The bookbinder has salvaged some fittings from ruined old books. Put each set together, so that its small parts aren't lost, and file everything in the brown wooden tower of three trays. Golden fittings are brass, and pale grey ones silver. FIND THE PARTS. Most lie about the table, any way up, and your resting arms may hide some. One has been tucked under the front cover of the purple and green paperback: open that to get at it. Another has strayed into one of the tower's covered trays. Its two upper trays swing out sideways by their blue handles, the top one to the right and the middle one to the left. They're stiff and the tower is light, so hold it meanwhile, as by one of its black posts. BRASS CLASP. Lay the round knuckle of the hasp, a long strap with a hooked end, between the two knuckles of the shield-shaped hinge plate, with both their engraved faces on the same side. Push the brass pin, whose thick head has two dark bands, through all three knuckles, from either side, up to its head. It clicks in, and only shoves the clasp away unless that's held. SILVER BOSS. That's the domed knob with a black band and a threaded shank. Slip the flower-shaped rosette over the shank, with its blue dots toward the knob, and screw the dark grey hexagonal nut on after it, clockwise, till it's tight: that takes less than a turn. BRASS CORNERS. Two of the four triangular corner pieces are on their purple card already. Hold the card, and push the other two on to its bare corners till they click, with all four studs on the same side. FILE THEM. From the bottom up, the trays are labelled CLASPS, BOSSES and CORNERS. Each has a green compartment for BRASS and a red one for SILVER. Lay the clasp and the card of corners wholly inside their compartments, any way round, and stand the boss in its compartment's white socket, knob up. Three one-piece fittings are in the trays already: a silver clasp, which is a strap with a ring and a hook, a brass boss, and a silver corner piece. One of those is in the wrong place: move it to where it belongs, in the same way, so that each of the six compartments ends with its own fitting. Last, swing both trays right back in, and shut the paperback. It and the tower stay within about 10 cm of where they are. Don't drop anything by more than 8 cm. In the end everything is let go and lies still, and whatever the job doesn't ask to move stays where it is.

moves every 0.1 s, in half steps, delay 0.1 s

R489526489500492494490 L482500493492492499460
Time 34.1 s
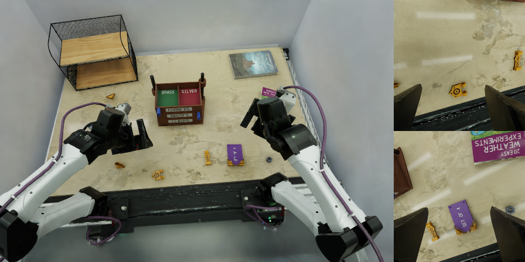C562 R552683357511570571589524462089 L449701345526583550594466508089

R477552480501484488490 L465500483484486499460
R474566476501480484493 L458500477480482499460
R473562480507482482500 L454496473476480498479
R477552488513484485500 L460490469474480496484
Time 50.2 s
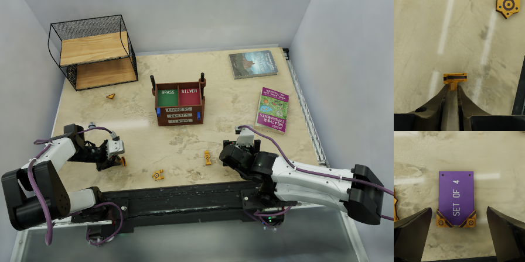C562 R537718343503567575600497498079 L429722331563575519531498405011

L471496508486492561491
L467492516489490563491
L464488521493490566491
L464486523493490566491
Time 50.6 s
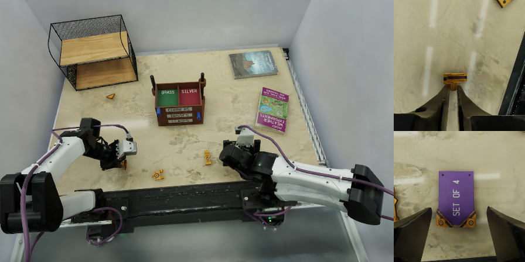C562 R537718343503567575600497498079 L429724329543590509528496404011

L466486522493490566491
L466488520493490566491
L466486520495490566491
L468482522497492566491
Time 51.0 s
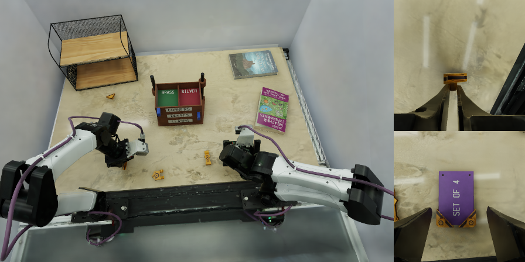C562 R537718343503567575600497498079 L429725329518598500527495404011

L468480524499492564491
L470478524499494564491
L472476522499496564491
L474476520499496564491
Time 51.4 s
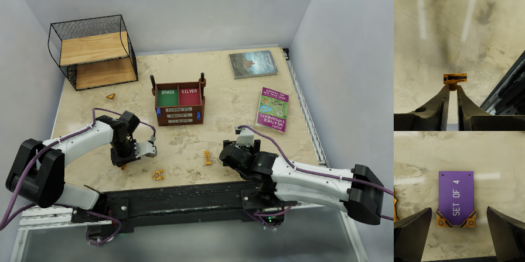C562 R537718343503567575600497498079 L427726329491599493527496404011

L476476520499498562491
L475484518502498550491
L475492518505498536491
L477496518508500527491
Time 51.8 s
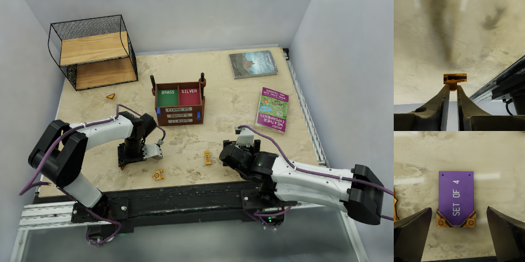C562 R537718343503567575600497498079 L426727328470595487528496404011

L480492521511502519491
L484496521511502515491
L488500523511504511491
L488500521511504511491
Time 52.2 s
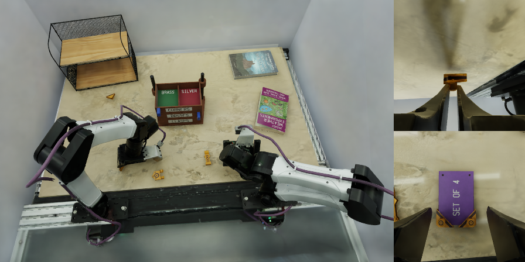C562 R537718343503567575600497498079 L425728328467593487529497404011

L488504521509504511491
L487506519509504511490
L487504519509504511490
L487500517509504511490
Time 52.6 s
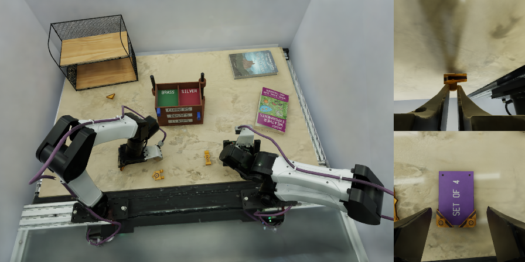C562 R537718343503567575600497498079 L426729329467593487529497404011

L487498517509504509490
L487498517509504509490
L487498517509504509490
L487498517509504509490
L487498517509504509490
L491498513508504507490
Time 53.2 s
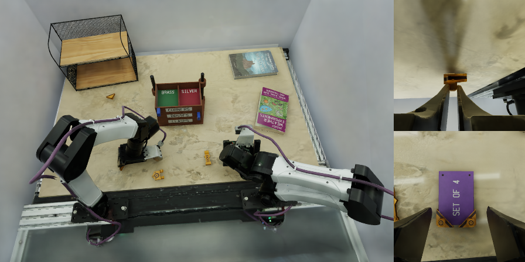C562 R537718343503567575600497498079 L425729330464593490528500404011

L493498508504502504490
L496498504
hold
hold
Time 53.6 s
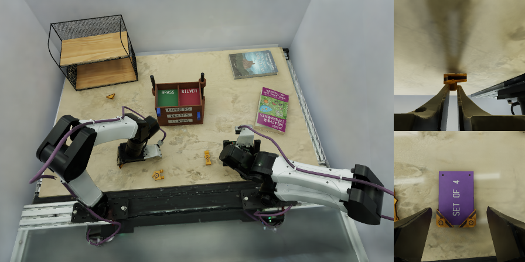C562 R537718343503567575600497498079 L424729331463592493527503404011

hold
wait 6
L500498498498500500520
L502498498498500500520
L502500500500500500518
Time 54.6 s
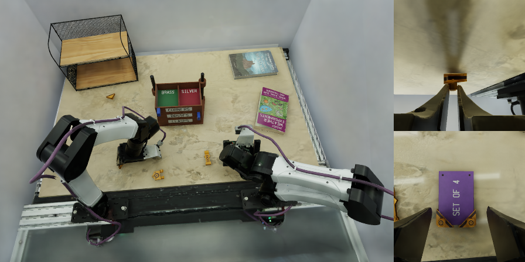C562 R537718343503567575600497498079 L423729331462592492527503404028

hold
hold
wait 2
L498466500500500502500
L496432498496500506500
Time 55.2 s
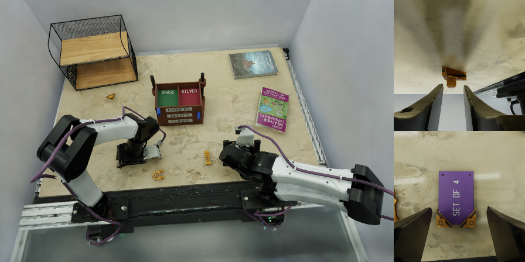C562 R537718343503567575600497498079 L423729331462592491527502404030

L492404497493494512500
L486390495493488518500
L488418501499474518500
L488450505505460518500
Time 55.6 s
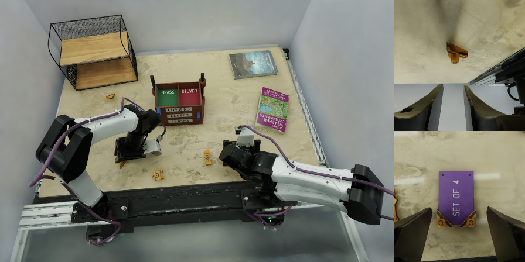C562 R537718343503567575600497498079 L424717333458590487530501405030

L489478507511450515500
L491494509513446513500
L494496506518444507500
L498494506520444503500
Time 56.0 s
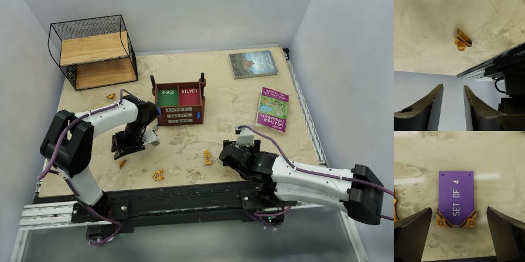C562 R537718343503567575600497498079 L423715335457588482551507415030

L500492504520442499500
L502494502520442499500
L504494502520442497500
L506494502520442497500
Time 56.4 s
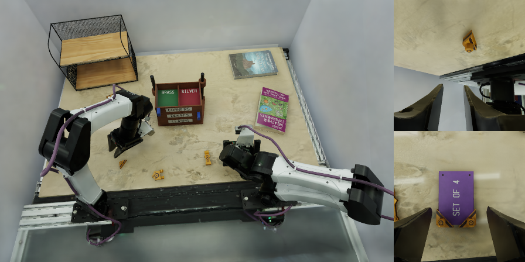C562 R537718343503567575600497498079 L422715337461590479572515432030

L508494503522442496500
L510494507523442494500
L510496505525442492500
L512496507525440490500
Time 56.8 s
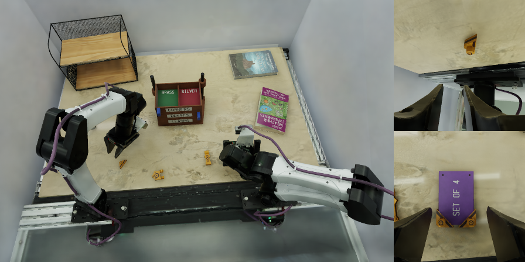C562 R537718343503567575600497498079 L421715337467591474587518454030

L514500507527440488500
L514504505525440486500
L514512499521442485500
L513518493517442483500
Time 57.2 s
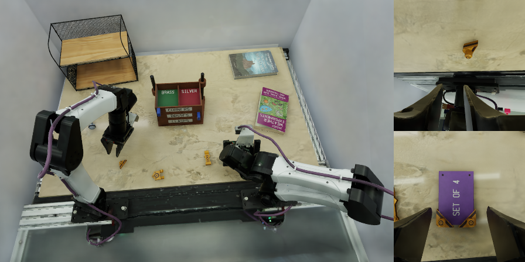C562 R537718343503567575600497498079 L421715338478594475597517481030

L515520491515444483500
L515518493517446481500
L516514499517456485500
L516514501517458485500
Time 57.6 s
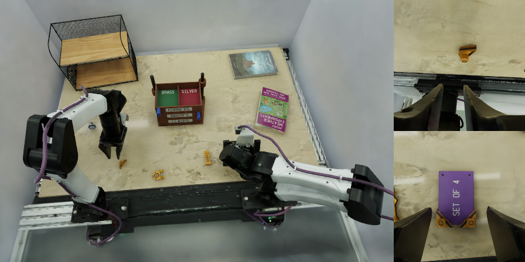C562 R537718343503567575600497498079 L421718336490596474599512506030

L516514503517458485500
L514514501515462485500
L512508503513472489500
L513504509513484493500
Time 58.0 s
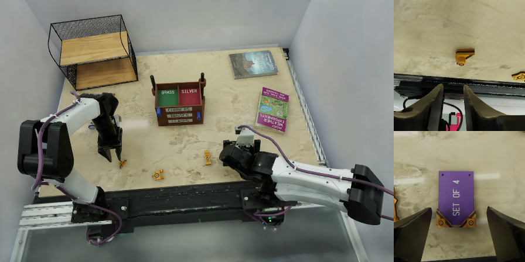C562 R537718343503567575600497498079 L421720336499597476597507523030

L513502509510492495500
L512502507508494495500
L510502505508496497500
L508500505508496497500
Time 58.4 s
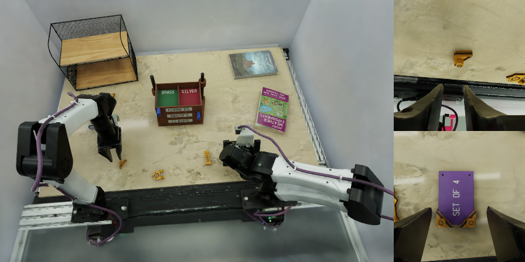C562 R537718343503567575600497498079 L422720336500597477596506526030

L506500504508496497500
L506498504506498498500
L504500502
hold
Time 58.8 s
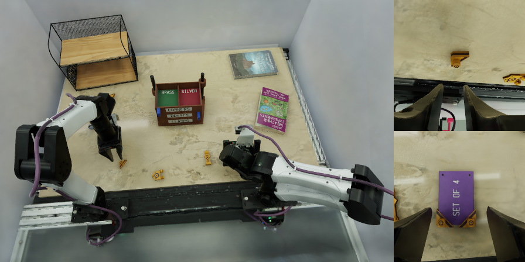C562 R537718343503567575600497498079 L423719337502598481596504528030

hold
hold
hold
R499512512 L504516496498498500500
R497522520500502500500 L509526493
